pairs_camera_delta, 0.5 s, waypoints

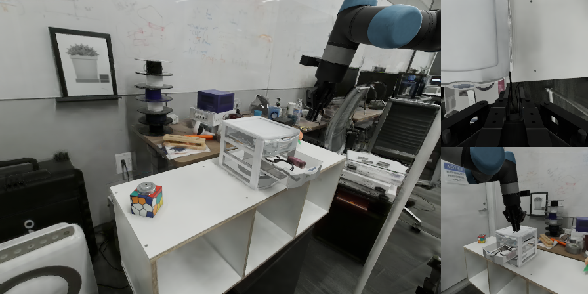R 287 -100 666, -17 85 50, 82 -16 55, 10. Camera 375, 7 -92 -39

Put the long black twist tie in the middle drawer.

position x=-11 y=-12 z=-47 rotation rx=+0.7 ry=-2.0 rz=-0.4 grip=-10
